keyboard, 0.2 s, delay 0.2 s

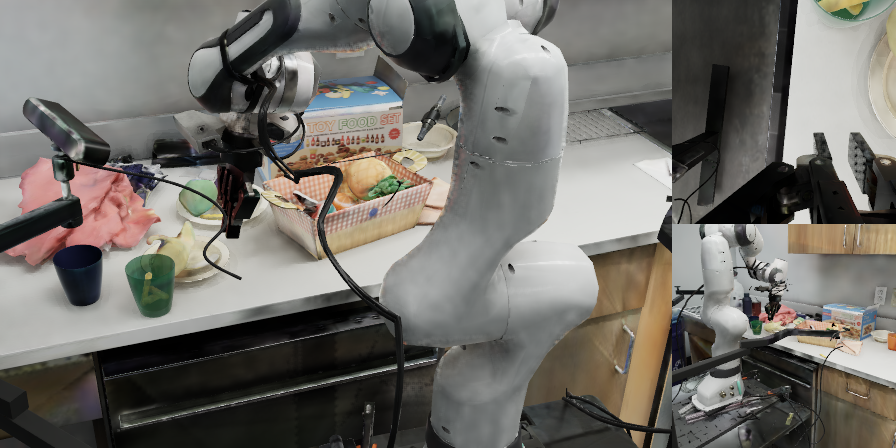R -169 686 1221, -19 97 -13, -42 5 91, 19. Camera 1016, 0 49 87, 100 0 0

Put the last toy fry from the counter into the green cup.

> d25 f1 w6 i1 e1 l2
